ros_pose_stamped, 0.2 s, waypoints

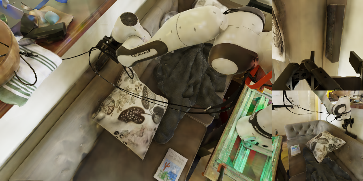R 822 28 360, 41 -1 -91, 91 5 41, 65. Camera 340 496 1188, 25 -37 -89, -83 -55 0
pose: {position: {x: 0.8223, y: 0.0285, z: 0.3597}, orientation: {x: 0.675, y: 0.707, z: 0.141, w: 0.154}}
gripper: {position: 0.0648}

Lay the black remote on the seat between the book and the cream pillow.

pose: {position: {x: 0.8354, y: 0.0372, z: 0.3524}, orientation: {x: 0.676, y: 0.704, z: 0.157, w: 0.149}}
gripper: {position: 0.0649}
